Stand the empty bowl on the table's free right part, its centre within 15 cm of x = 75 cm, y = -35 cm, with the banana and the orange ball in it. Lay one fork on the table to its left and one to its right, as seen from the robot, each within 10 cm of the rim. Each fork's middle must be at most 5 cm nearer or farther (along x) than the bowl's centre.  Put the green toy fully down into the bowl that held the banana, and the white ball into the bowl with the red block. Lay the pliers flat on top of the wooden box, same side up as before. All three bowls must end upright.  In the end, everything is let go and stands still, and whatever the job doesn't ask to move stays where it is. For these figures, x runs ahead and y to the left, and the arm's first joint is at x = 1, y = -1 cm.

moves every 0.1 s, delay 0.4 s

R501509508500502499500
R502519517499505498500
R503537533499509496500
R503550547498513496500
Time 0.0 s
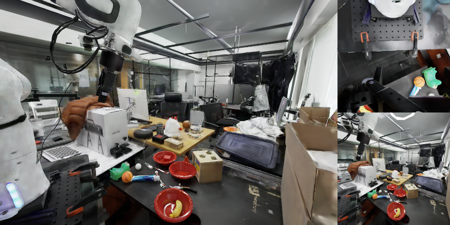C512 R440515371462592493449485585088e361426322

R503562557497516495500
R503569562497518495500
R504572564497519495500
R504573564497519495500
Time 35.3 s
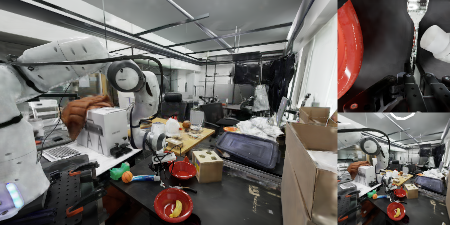C512 R486642444500600502407500463010e460488378

R499501498
R499501498
R499501498
R499501498
R499501498
R499501498
R499501498
R499501498
R499501498
R504494502
R508487505
R510472506
R509458509
R509437505500502500490
R511421499499505500490
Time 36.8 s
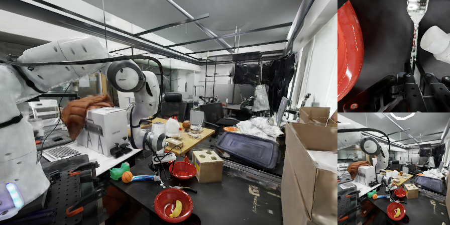C512 R487642444499600502407500464010e460487377

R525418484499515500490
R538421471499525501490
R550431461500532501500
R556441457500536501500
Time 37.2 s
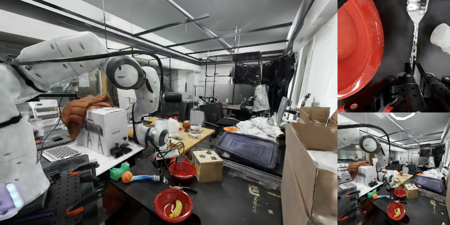C512 R493632447500600503406501467010e460482374

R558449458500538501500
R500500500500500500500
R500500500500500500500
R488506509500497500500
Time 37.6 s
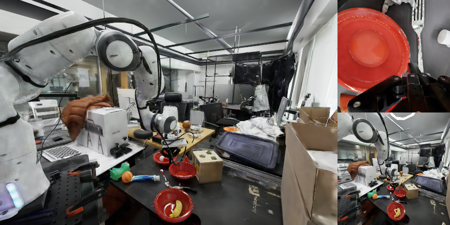C512 R510613438501600504400501495001e459471367

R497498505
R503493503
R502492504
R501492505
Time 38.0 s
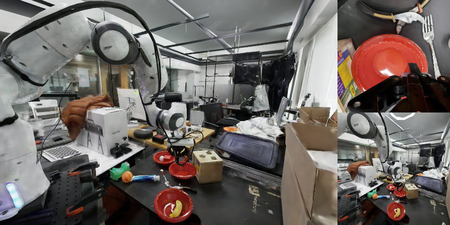C512 R514612433500600504400499504001e459468363

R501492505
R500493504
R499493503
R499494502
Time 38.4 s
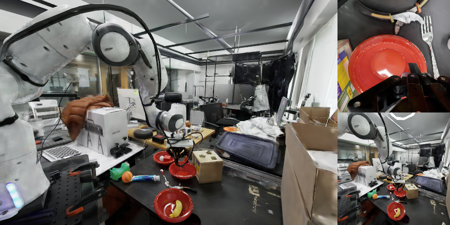C512 R515612433500600504400500505001e460469364

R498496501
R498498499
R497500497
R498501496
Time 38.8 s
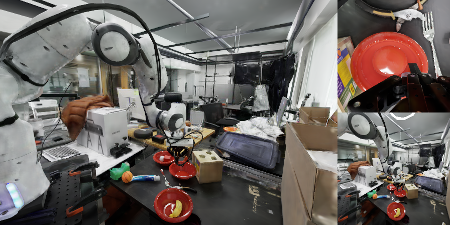C512 R516611434501600505400501506001e459468364

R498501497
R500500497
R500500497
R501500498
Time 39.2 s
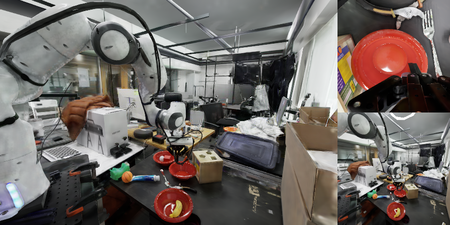C512 R515610435502600505400501505001e459468364

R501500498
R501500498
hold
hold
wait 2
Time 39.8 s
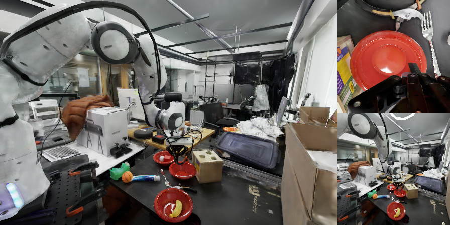C512 R515610434502600504400501505001e459468364

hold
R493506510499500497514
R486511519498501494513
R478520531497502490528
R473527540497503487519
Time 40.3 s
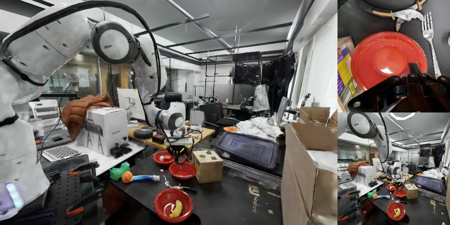C512 R515610434502600504400501505001e459468365

R476534539497503487528
R482540536498503489519
R494542524499502492509
R505542516500501495500
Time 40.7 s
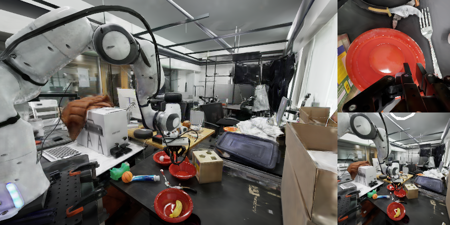C512 R510615439509600501401509507024e456469372

R512536510501500497500
R514530508
R512522508
R508515510
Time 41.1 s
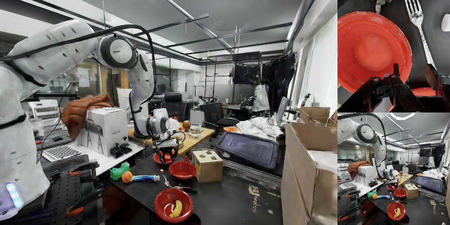C512 R503623446517598497402517508043e451472385

R506511510
R504509510
R504509510
R503509509
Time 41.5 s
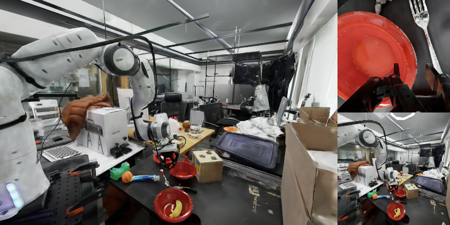C512 R505629446518598497402518509043e452477387

R502509508502500499460
R502507505501500499460
R502504503501500500462
R502501501500500500472
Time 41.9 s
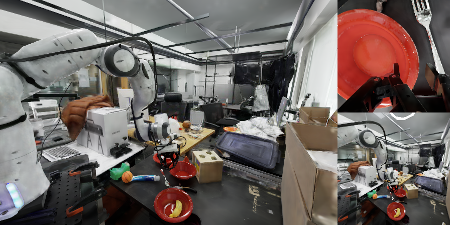C512 R506629447518598497402518509043e452479388

R501499500500500500482
R500499499500500500483
R500498499500500500483
hold
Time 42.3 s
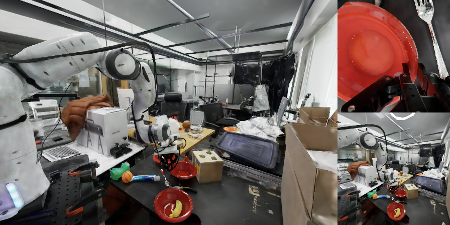C512 R506631448519598499402519509018e452481388

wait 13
R498500499
R498500499
R498500499
R498500499
R498501499
hold
hold
hold
hold
